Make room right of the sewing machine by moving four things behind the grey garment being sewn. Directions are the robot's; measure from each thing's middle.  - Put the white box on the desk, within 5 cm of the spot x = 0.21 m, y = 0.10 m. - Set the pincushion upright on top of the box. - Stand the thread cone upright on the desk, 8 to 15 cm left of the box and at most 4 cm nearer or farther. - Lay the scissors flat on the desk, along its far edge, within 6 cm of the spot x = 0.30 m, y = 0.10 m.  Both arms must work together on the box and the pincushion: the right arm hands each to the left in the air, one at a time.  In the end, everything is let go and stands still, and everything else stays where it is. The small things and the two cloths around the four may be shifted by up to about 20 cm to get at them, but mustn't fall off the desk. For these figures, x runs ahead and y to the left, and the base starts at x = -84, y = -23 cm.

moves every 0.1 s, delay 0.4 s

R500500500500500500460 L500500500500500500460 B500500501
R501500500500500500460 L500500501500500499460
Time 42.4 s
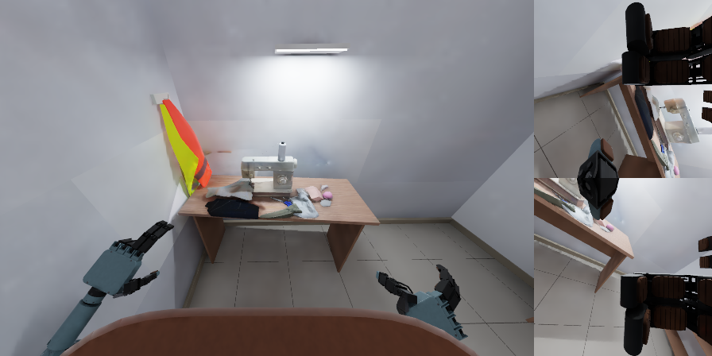C533 R604634307500560580400497502145e597631231 L395636329500583555501445583147e421632246 E500534

R501500500500500500465 L500500501500500499462
R501500500500500500473 L501500500500500500470
R501500500500500501494 L501500500500500500493
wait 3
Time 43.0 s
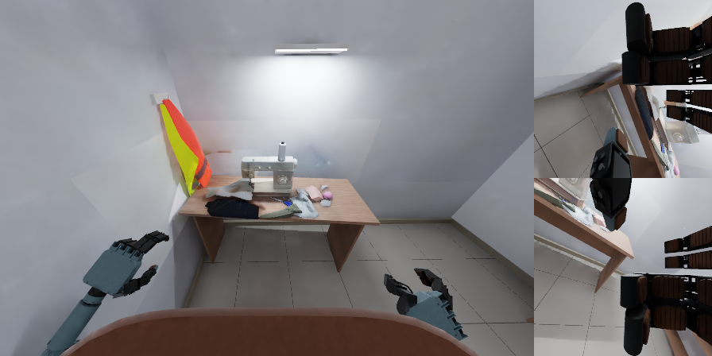C533 R604634307500560580400497502074e597631231 L395636329500584555501445584074e421632246 E500534

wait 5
L501500501e500500500
L505500504500502502500e500500501
L511502507500504505500e499500502
L517503511500505508500e500500503
L523503514501507510500e500499503
L528503516501508512500e499499504
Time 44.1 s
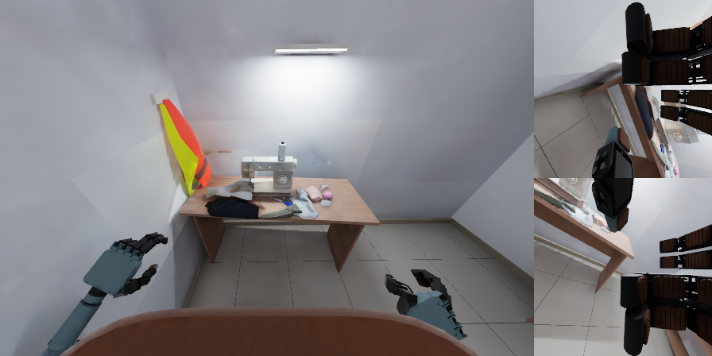C533 R604634307500560580400497502070e597631231 L395636329500584555501445584069e421632246 E500534

L532503517502510515500e499499505
L537503517504512517500e498499506
L542503517505513519500e498499506
L545503515506514522500e499499506
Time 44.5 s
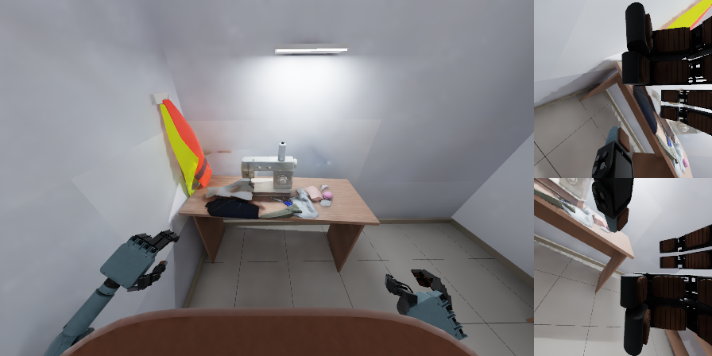C533 R604634307500560580400497502070e597631231 L403637334494583555515446583069e421632247 E500534

L548502513509516524500e498499507
L550502510511518526500e497499507
L551502507513519527500e497499507
L551502503517520528500e497498507
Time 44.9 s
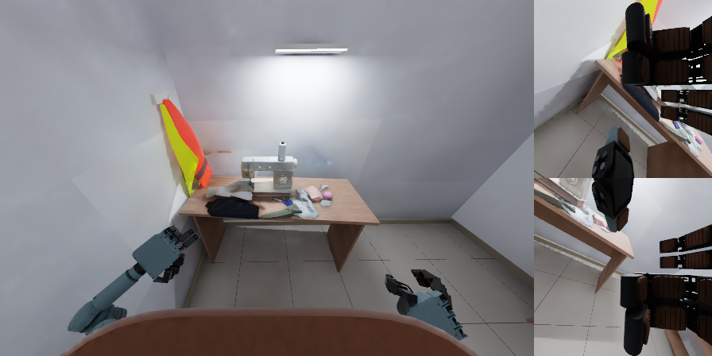C533 R604634307500560580400497502070e597631231 L420639341482576563544449574069e420632249 E500534

L552502499519521529500e496499506
L551503495521522530500e495499506
L549503491524524531500e494498507
L546504487525526530500e493498508
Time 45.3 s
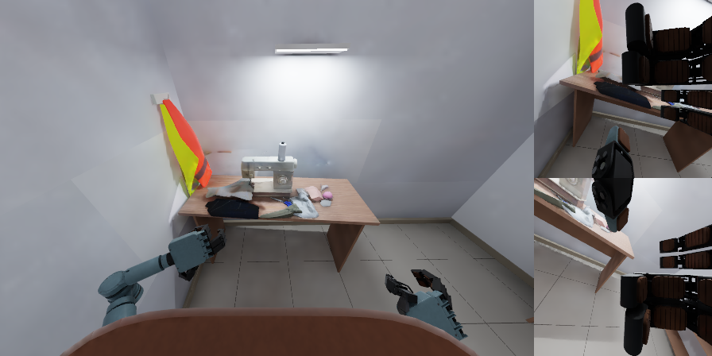C533 R604634307500560580400497502070e597631231 L441641345475553581579463549069e419631253 E500534

L543505483527528530500e492498508
L539508480529529530500e491498507
L534509477530530529500e490498506
L529511474530531529500e489498506
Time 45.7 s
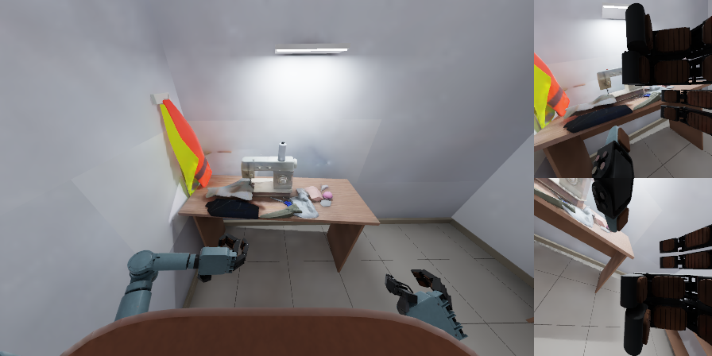C533 R604634307500560580400497502070e597631231 L462642342491513599599495509069e417630255 E500534

L523512473531532529500e488498507
L517514473531533529500e488498507
L511516473530533528500e487497508
L505517474529533528500e486497508
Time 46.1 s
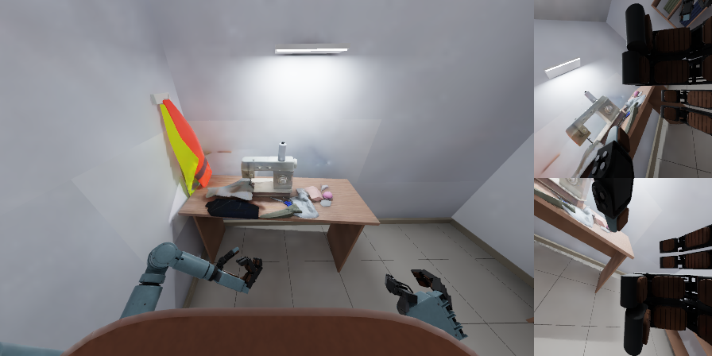C533 R604634307500560580400497502070e597631231 L478646333539476589586543474070e413630258 E500534

L499517476528533528500e486497509
L494516479527533528500e486496509
L488516482526532528500e485496508
L484514486525531527500e484496508
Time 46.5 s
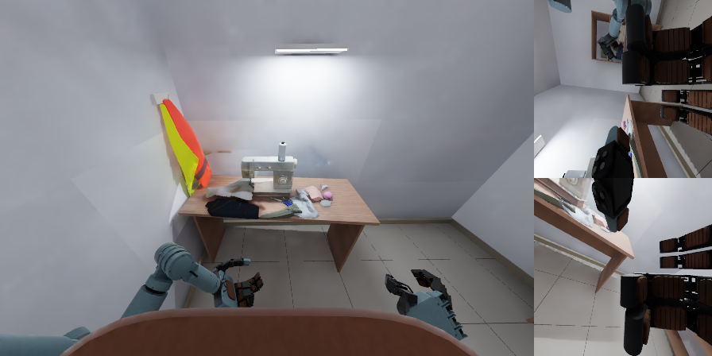C533 R604634307500560580400497502070e597631231 L485652321586472543542586471070e408629261 E500534

L481511489524530527500e484495508
L478508493524528526500e484495508
L477504496522526525500e484495508
L476502498521524525500e485494509
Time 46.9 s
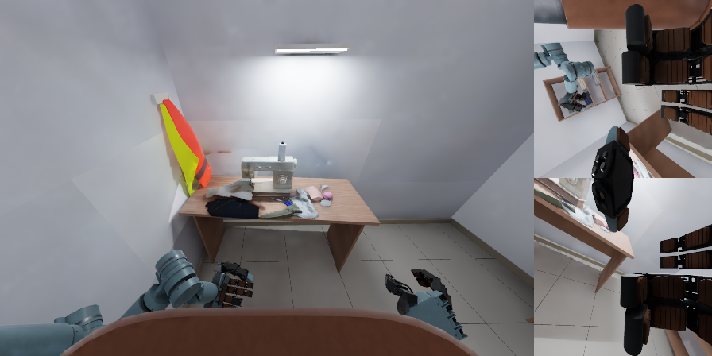C533 R604634307500560580400497502070e597631231 L481660313599506489494600501070e402627265 E500534

L477499500520522523500e486494509
L477496501519520522500e486494508
L478493502518517521500e488494507
L481491502516516519500e489494507
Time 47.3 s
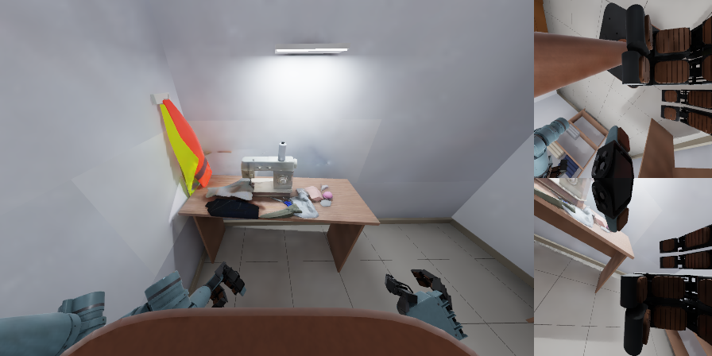C533 R604634307500560580400497502070e597631231 L471663310576552461465584543070e395625268 E500534

L483490502515514517500e489494507
L485490503514512515500e490494506
L487490503512511513500e491495505
L489490502510509511500e492495505
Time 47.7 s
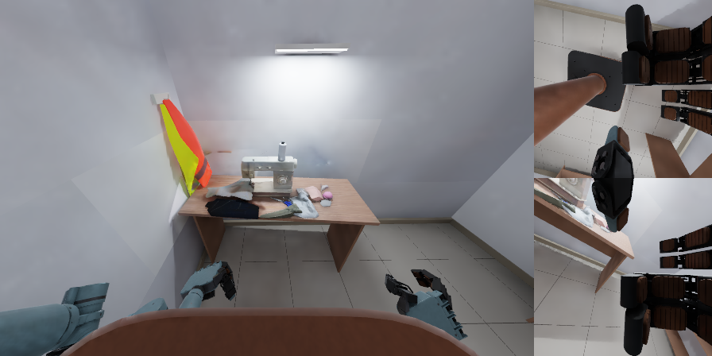C533 R604634307500560580400497502070e597631231 L461661311541583462459554573070e390622271 E500534

L491491501508507509500e494496504
L493492501506505507500e496497503
L495495501505504505500e497498502
L498497500503502503500e498499501
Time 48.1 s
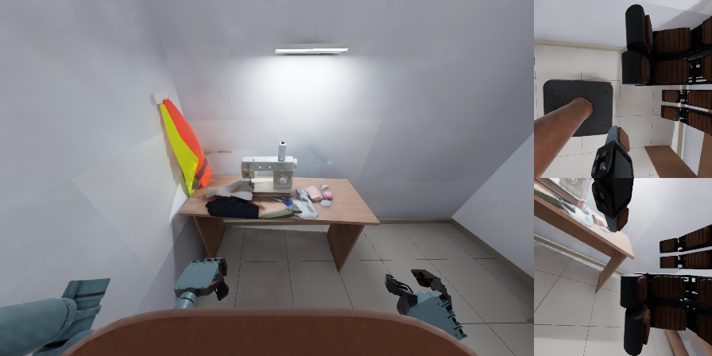C533 R604634307500560580400497502070e597631231 L455656312516595474464530588070e385620274 E500534

Le500500500
hold
hold
hold
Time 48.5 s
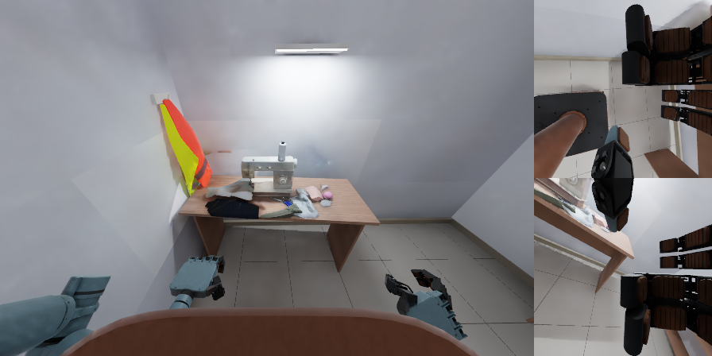C533 R604634307500560580400497502070e597631231 L452653313505598482468519593070e383619275 E500534

hold
B505500498
B510499496
B515499495
B518498495
B519498494
B519497494
B519498494
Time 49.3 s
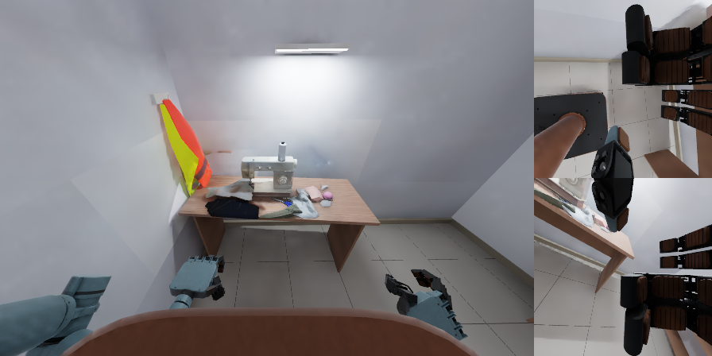C533 R604634308500560580400497502070e597631231 L452653313504598483468518593070e384619276 E500534

B519497494
B519498493
B519497493
B519498493
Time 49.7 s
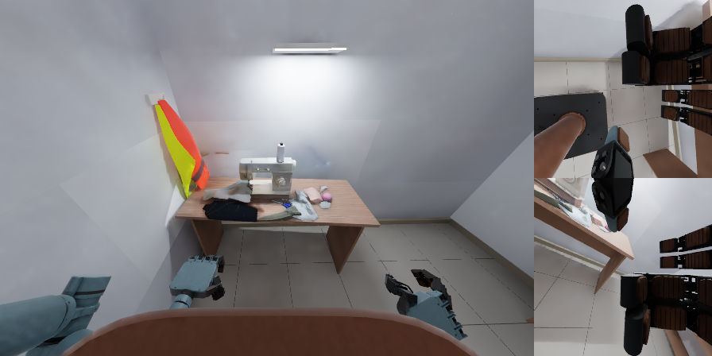C533 R606633304500560580400497503070e597630227 L453652310504598483468518593070e385618273 E500534

B519497494
B519497494
B519497494
B519498493
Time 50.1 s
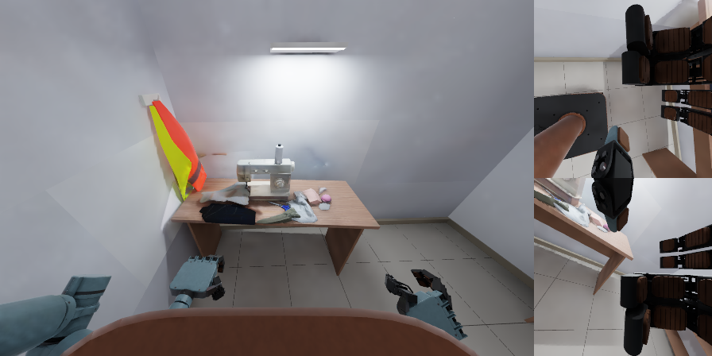C533 R605632305501560580400497504070e597629228 L453651312504598483469518593070e384617275 E500534

B519498493
B519498493
B519497493
B519497493
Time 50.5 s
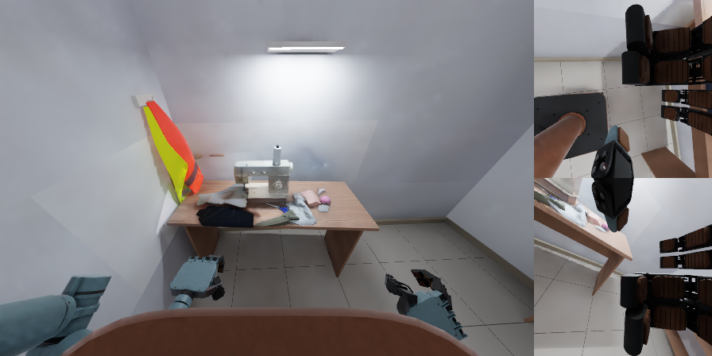C533 R607632306500560580400497502070e599629229 L454651311504598483468518593070e386617273 E500534

B519497494
B519498494
B519498494
B519498493
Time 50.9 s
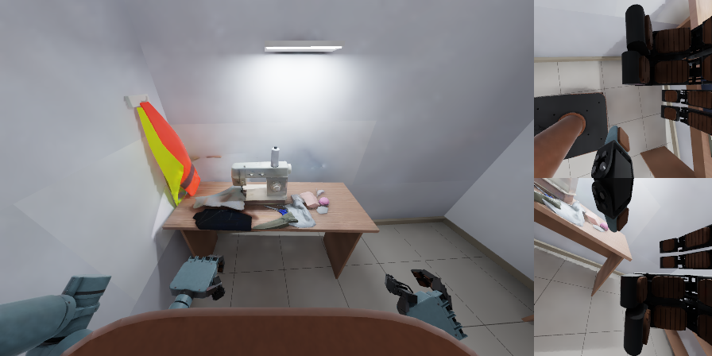C533 R608633307500560580400497502070e601630230 L455652311504598483467518593070e387617273 E500534

B519497493
B519497493
B519497493
B519498494
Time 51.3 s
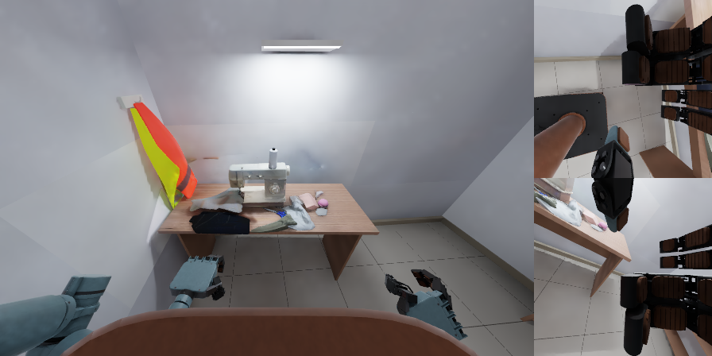C534 R606632303501560580400497503070e598629226 L453651309504598483468518593070e385617272 E500534

B519498494
B519498494
B519497493
B519497493
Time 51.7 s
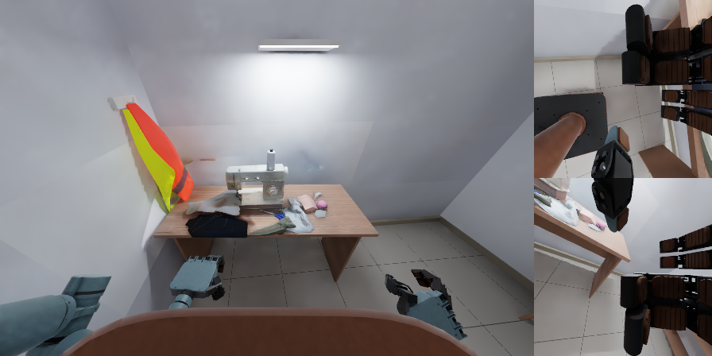C533 R607636307500560580400497503070e599633231 L454655313504598483468518593070e386621276 E500534

B519497493
B519498493
B519498494
B519498494
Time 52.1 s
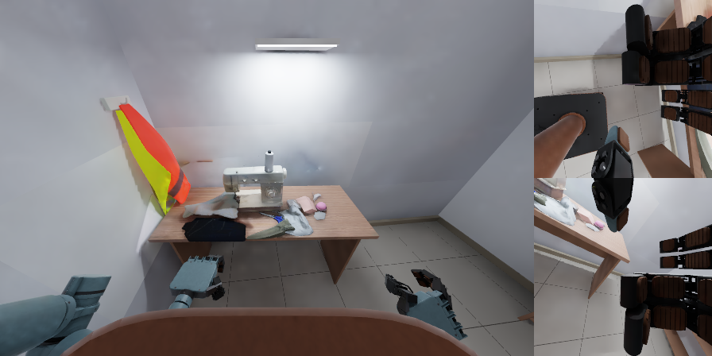C533 R602636303500560580400497503070e594632227 L449655309504598483468518593070e381620271 E500534

B519497494
B519497493
B519497493
B519498493
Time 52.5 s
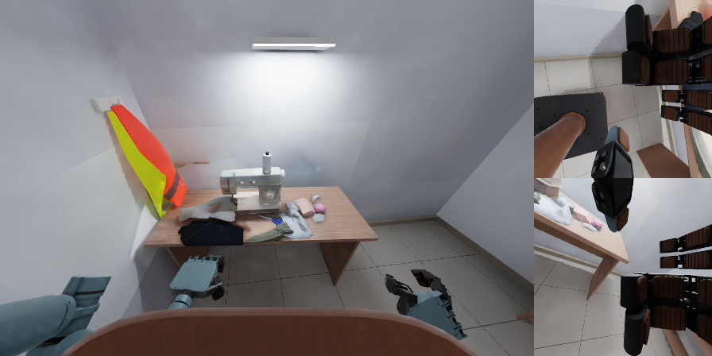C533 R607633306500560580400497502070e599630230 L454652311504598483468518593070e386618273 E500534

B519498493
B519498494
B519498494
B519497494
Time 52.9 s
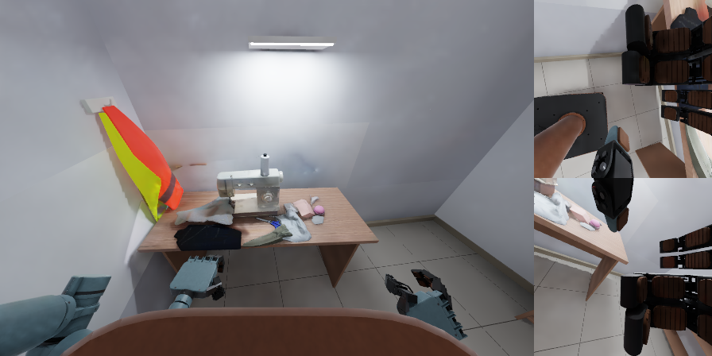C533 R607637303501560580400497503071e599633226 L454656310504598483469518593070e386621272 E500534

B520497494
B520497493
B520498493
B519498493
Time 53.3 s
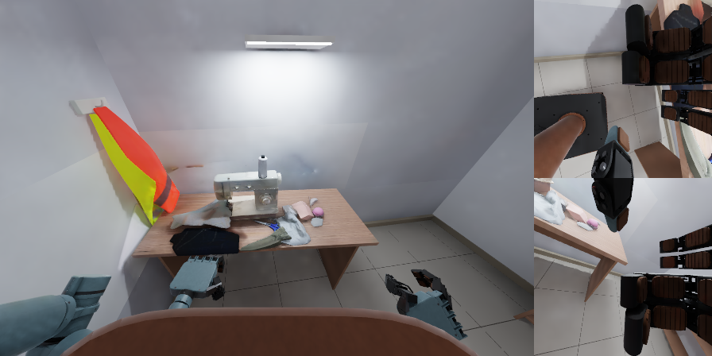C532 R603633306500560580400497503071e596630230 L451652312504598483468518593070e382618275 E500534

B519498493
B519497493
B519497494
B519497494
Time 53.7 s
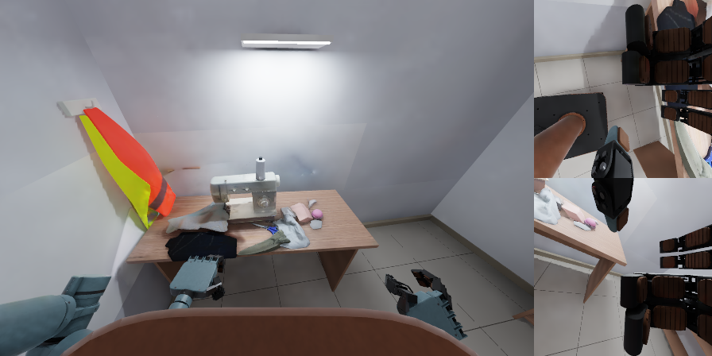C533 R606630306499560580400497501071e599627230 L453649310504598483467518593070e385614271 E500534

B519498493
B519498493
B519498493
B519498493
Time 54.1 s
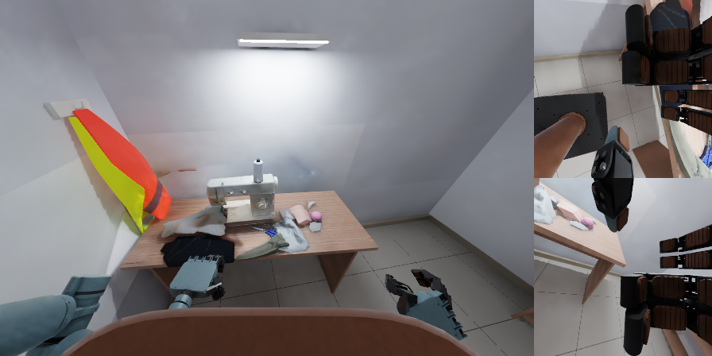C533 R606632305500560580400497502071e599628228 L454651310504598483468518593070e385616272 E500534

B519497494
B519497494
B519497494
B519498494
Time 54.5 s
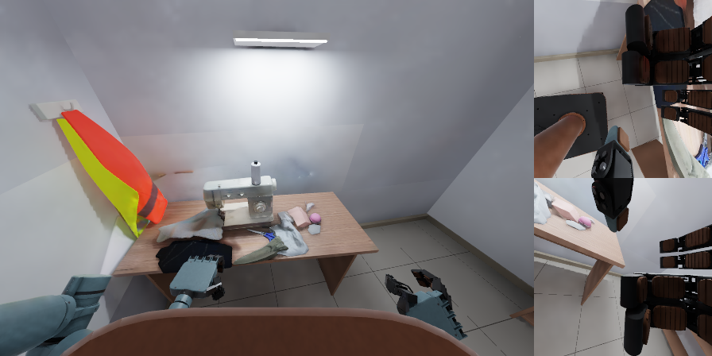C533 R603629308500560580400497502071e596625232 L451648314504598483468518593070e383613276 E500534

B519498493
B519498493
B519498493
B520497493
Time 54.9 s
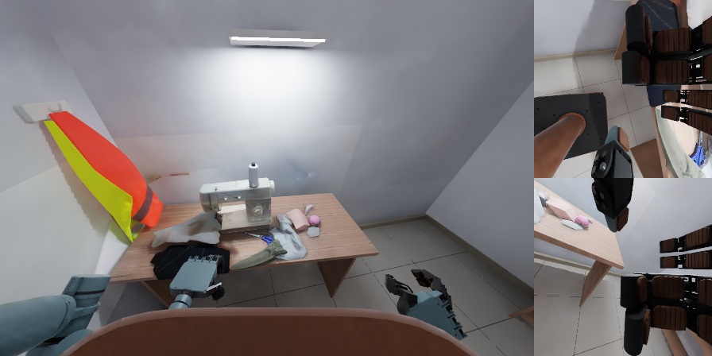C533 R605633306500560580400497502071e598630229 L453652311504598483468518593070e385617273 E500534

B520497493
B520497494
B519498494
B519498494
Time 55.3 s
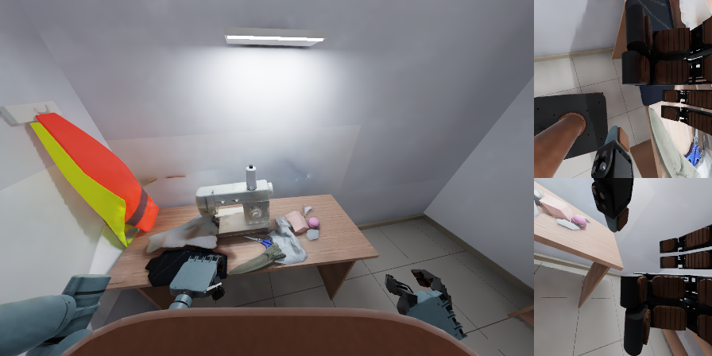C533 R606634304500560580400497503071e598630228 L453653310504598483468518593070e385618273 E500534

B519498493
B519498493
B519497493
B519497493
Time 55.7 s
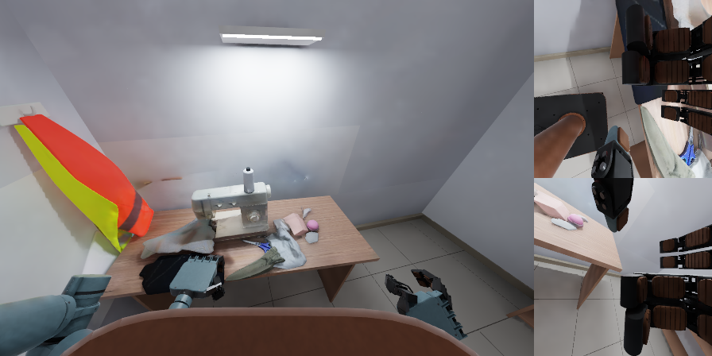C534 R608632306499560580400497502071e601629229 L455651310504598483467518593070e387617272 E500534

B519497494
B519498494
B519498493
B519498493
